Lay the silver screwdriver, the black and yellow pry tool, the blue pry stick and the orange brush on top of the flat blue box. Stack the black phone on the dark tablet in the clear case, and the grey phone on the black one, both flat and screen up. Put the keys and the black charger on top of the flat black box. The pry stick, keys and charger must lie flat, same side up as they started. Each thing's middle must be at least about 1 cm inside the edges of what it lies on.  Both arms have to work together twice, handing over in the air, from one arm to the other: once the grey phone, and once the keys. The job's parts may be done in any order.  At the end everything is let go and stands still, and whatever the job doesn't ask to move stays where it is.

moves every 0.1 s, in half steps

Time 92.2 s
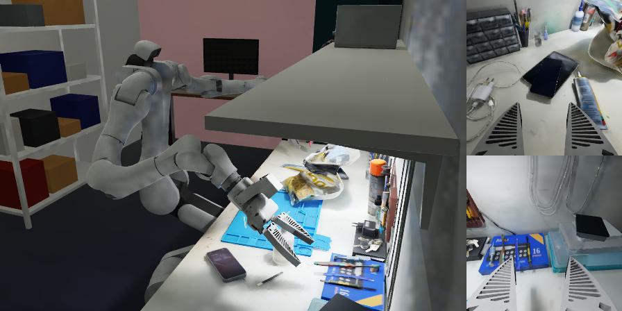C520 R543644467571558461452499412099e410620520 L589655716546574451427501432091e467575742 E500530

R368530524497532490500
R369528536495530493500
R373526548495528493500
R383530568498524496500e404516640
R391532580500522498500e413502649
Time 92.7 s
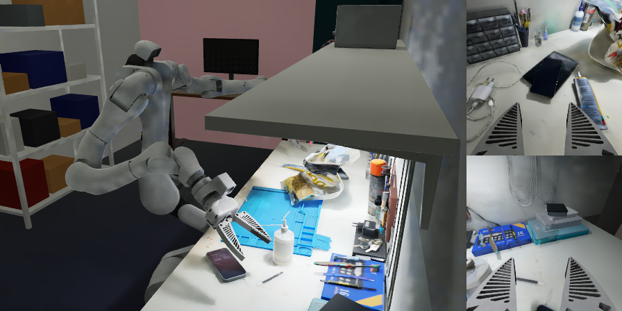C520 R513648478563551441432499426099e384627549 L589655716546574451427501432091e467575742 E500530

R405530584502518498500
R415528579502516500500
R422528574502514502500e431452609
R428526571500512500500e439444610
R434530568502512500500
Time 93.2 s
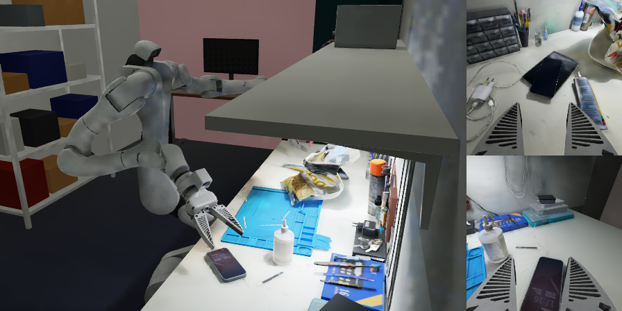C520 R494654499556550434424500435099e366617576 L589655716546574451427501432091e467575742 E500530

R435532564502510502500
R458536535500508502500e477456561
R479542511e505482562
R492530503
R496512502
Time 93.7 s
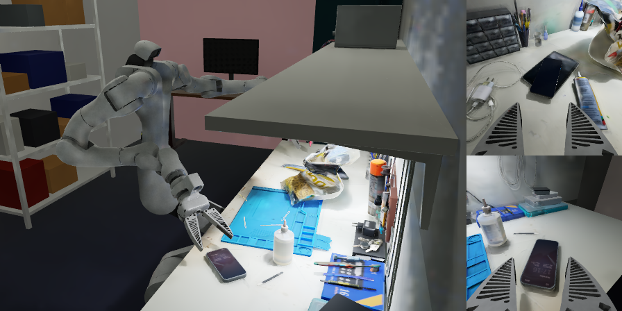C520 R487661505553551432421500439099e361610588 L589655716546574451427501432091e467575742 E500530

hold
hold
hold
R509512491504510503500
R516524482509520507500
R525530477513524507500
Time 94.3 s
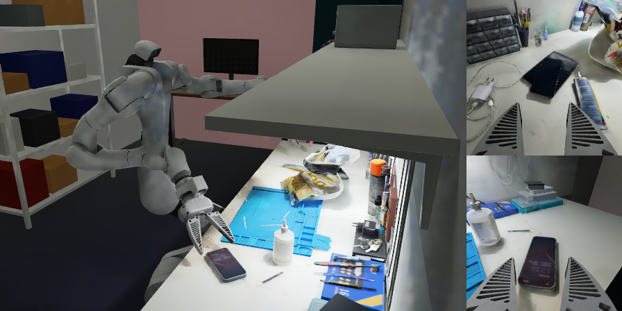C520 R488665503545555429416499446099e369615591 L589655716546574451427501432091e467575742 E500530

R529530472515526506500e640560560
R522528483511518505500e603534550
R513526492506508501500
R501520492
R502514496
